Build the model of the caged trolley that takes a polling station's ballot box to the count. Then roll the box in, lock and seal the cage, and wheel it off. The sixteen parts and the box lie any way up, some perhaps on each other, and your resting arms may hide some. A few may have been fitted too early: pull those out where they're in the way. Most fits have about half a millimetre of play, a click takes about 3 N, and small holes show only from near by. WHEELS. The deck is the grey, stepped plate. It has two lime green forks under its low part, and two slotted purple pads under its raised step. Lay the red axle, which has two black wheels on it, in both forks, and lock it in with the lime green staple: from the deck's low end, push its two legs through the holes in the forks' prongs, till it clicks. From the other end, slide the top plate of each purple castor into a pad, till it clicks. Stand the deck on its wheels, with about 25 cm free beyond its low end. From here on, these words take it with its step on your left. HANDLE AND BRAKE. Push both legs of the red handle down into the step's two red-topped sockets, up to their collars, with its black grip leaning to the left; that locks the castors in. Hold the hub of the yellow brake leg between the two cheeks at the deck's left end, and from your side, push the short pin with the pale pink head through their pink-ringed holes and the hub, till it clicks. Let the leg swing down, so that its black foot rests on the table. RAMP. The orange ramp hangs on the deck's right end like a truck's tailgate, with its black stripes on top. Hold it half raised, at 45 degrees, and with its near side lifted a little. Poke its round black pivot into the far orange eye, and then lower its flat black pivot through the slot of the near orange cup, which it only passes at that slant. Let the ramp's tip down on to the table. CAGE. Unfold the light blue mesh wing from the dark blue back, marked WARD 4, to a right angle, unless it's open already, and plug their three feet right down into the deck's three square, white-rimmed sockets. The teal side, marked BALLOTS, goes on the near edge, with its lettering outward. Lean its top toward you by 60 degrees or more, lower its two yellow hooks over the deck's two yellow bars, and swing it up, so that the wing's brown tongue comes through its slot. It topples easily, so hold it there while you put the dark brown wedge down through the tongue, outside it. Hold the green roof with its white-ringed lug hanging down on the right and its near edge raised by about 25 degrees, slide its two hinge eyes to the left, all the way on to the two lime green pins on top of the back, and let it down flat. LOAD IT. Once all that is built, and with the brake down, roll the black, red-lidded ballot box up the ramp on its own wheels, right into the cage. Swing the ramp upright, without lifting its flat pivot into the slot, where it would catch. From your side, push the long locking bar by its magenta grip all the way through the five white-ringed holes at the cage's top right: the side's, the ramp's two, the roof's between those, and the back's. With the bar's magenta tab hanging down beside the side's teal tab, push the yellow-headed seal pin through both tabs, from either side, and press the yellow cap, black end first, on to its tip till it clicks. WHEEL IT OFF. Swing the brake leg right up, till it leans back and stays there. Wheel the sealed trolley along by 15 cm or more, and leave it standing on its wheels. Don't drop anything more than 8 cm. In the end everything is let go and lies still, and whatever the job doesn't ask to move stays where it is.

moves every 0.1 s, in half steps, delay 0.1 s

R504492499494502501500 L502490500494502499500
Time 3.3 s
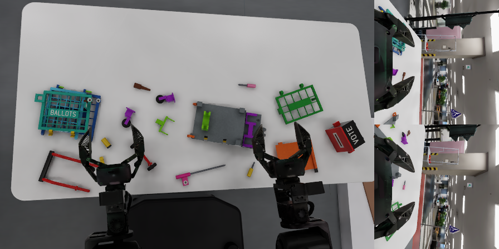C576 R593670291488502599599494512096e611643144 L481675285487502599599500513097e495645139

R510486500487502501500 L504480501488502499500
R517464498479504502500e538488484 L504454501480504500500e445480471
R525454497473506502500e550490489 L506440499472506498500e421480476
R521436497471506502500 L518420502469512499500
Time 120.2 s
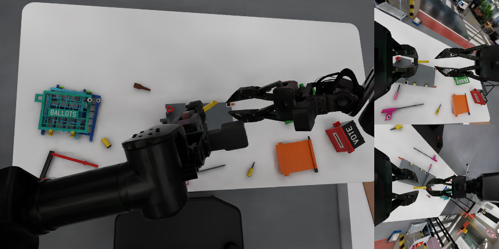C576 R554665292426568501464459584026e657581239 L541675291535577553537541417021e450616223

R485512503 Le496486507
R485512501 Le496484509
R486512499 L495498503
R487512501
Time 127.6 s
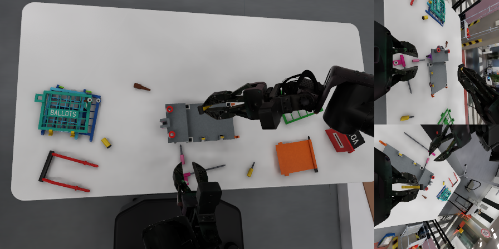C576 R541676293424565499463458583010e646590246 L535700255494570571600504505033e463647171

L499514487499490496500
L498512489499490496500
L501512488499490496500e526506465
L500510490498490498500e529504461
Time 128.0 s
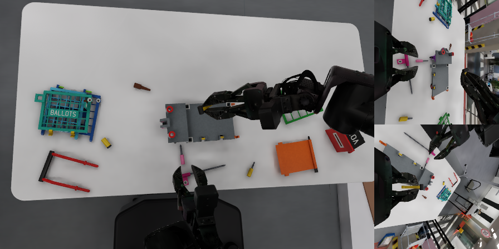C576 R541676293424565499463458583010e646590246 L535703253491570571599501512033e467648165

L500508492498494498500
L498502498
L498500500
L496502499
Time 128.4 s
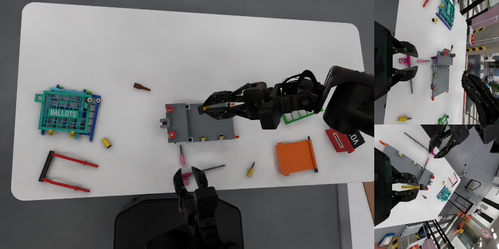C576 R541676293424565499463458583010e646590246 L536704252490571570599500515033e469648162

L498500502
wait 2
L497504503
L496508507
L495516515
L493518521500498500500e515506497
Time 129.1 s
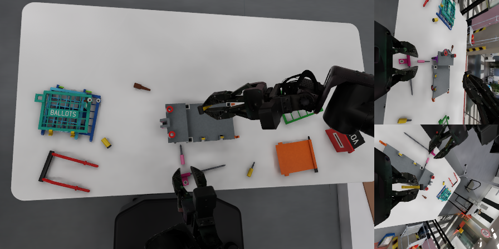C576 R541676293424565499463458583010e646590246 L535705252490571570599500515033e469648162

L494512517e518506494
L495510511
L498512510
L499510512
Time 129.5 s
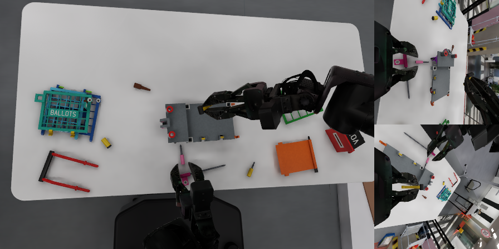C576 R541676293424565499463458583010e646590246 L534708255489571569599500515033e471649162

L499508514
L500504510
L500504510
L501506513e513504499
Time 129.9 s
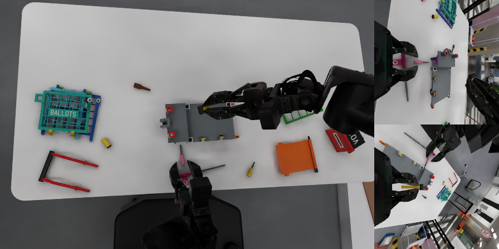C576 R541676293424565499463458583010e646590246 L533710257489571569599500515033e472649162

L502504511500500500467e513504497
L500502502500500500467
L500502500500500500476
L500500500500500500490
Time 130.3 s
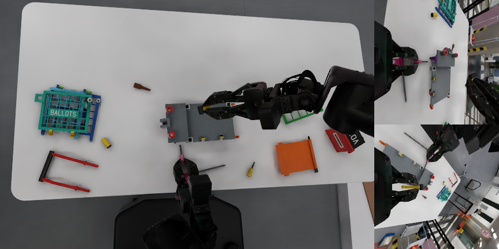C576 R541676293424565499463458583010e646590246 L534710258489571570599500515011e473649162

L500500500500500500490
L500500500500500500490
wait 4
R495500497495502503491 L500492500
R487500495490504506491 L500482500
R469502491485504511491 L497468497501500494490
R454500488480506516491 L493462492501500488490
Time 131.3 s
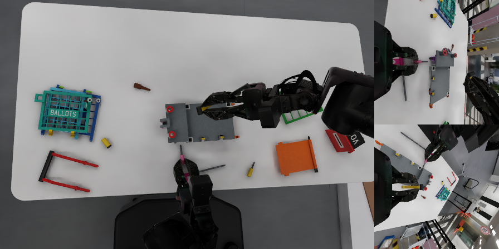C576 R538675292421561496467462586010e644592246 L533707258490571570599499515011e471648161

R440504483475508519491 L485464484503500478490
R433506481473510519491 L482468480505500470490
R429508478473508519491 L475478474505500468490
R429510478473508519491 L477480476505500466490
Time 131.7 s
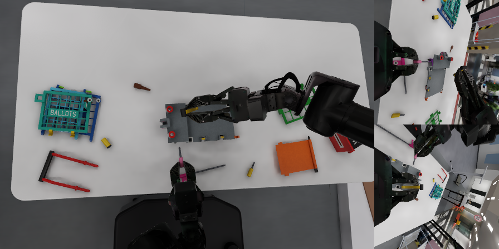C576 R525676289413548492477474594010e638600247 L531701255505569572597479514011e462643156

R454510486483506513491e473546494 L481490484500500480490
R452512485481506512491e472550490 L481490485501500478490
R441510489475508519491 L484484488505500466490e461454465
R454510486483504513491 L480494487502500482490e476468472
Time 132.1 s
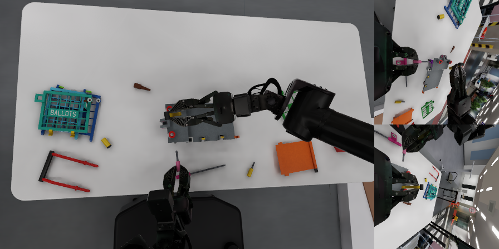C576 R516677286408539490483485597010e632608246 L529698252517566573591461513012e454636150

R466518488485506511491 L482496488502500482490
R460514495480508514491 L487486495505500468490
R462520485481506512491 L475494492503500466490
R475516492488504510491 L477494495503500466490
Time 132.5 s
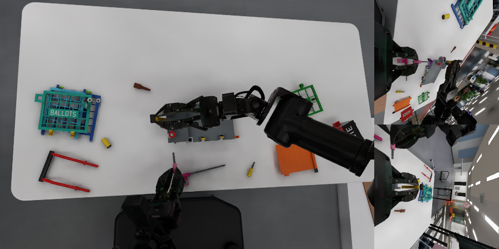C576 R506680283404528489488497599010e624617243 L526695251532558575580441511012e447628146

R490506500493502505491 L478496499503500466490
R496504499 L481498502503500466490
L480500508505500466490
L481500512505500466490
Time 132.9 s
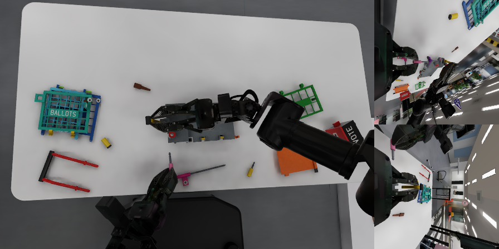C576 R505681283404525489489500599010e622620242 L523694251547544577561421508012e443623145

L482502516503500466490
L487502520505500466490
L488502528505500466490
L489504530506500464490
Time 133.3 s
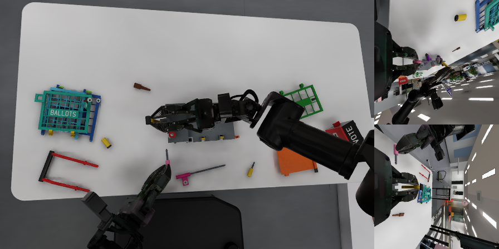C576 R505681283404525489489500599010e622620242 L521694254557528577538408506012e443625147

L488502536508500465490
L492506535505500468490
L496506526502500480490
L499504522503500484490
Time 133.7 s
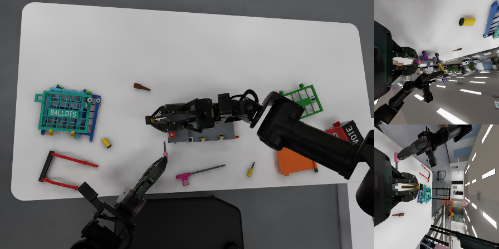C576 R505681283404525489489500599010e622620242 L519694259561514578519402503012e446630151

L500502518503500484490
L500504518501500486490
L500502516501500486490
L501500513502500490490
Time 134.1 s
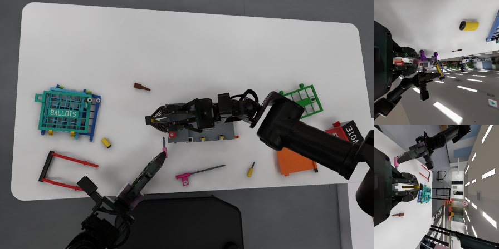C576 R505681283404525489489500599010e622620242 L519695263562505578507400501012e449634155

L501502513502500492490
L503502515503500488490
L503500513502500490490
L503500507
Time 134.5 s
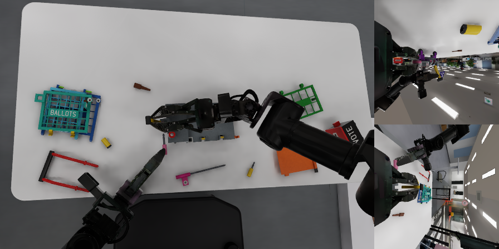C576 R505681283404525489489500599010e622620242 L519696265562500578501400500012e450636157

hold
hold
L504498501
hold
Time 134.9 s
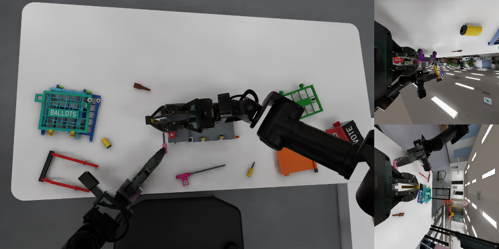C576 R505681283404525489489500599010e622620242 L519696265562500578500400500012e451637158

hold
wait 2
R504504501502500502491
R506510501501500506491
R506512499
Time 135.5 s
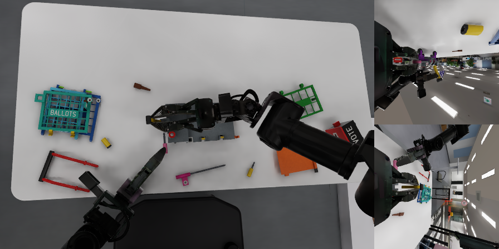C576 R506681283403523489488499599010e621621242 L519695265562500578500400500012e451637158

R502508498
hold
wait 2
R500500500
R502502500
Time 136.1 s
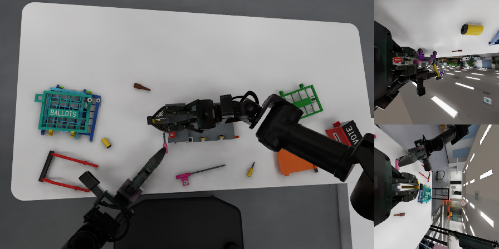C576 R506682283403523489489499599010e620623241 L519695265562500578500400500012e451637158

R504508501
R506510499
R506512499
R508514500
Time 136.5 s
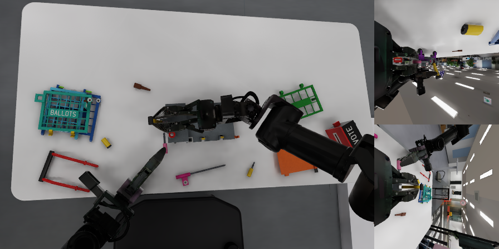C576 R507684283403523489489499599010e619623240 L519695265562500578500400500012e451637158

R506514501
R506512501
R504508501
R504506501
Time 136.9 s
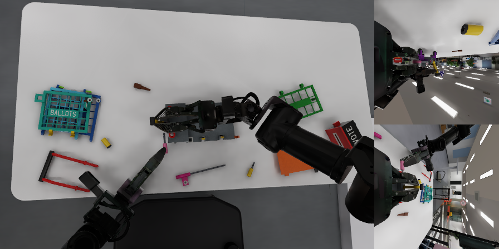C576 R508686283403523489489499599010e619624239 L519695265562500578500400500012e451637158

hold
hold
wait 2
L499500506
L498502510
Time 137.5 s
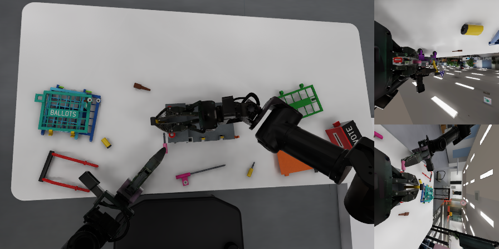C576 R509686283403523489489499599010e618625239 L519695266563500578500400500012e451637158

L495502513500502500490
L495502511
L495502511
L498502508
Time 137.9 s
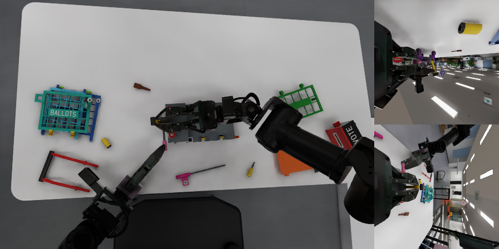C576 R509686283403523489489499599010e618625239 L519696268563500577500400500012e451638160

L498500510
L499500512
L499500514
L499500512
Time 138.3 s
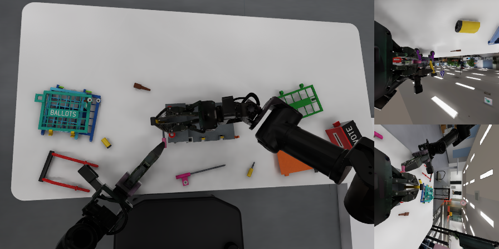C576 R509686283403523489489499599010e618625239 L518696270563500577500400500012e451638161

L498500510
L498498510
L499498506
hold
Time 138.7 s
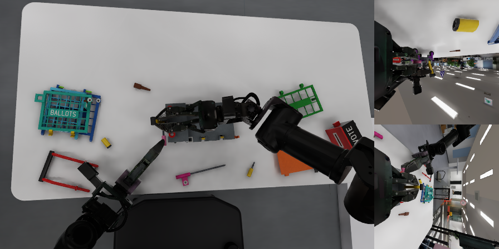C576 R509686283403523489489499599010e618625239 L518696271563500577500400500012e451638163

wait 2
L499500504
L499500506
L499500512
L498500516
L498500518
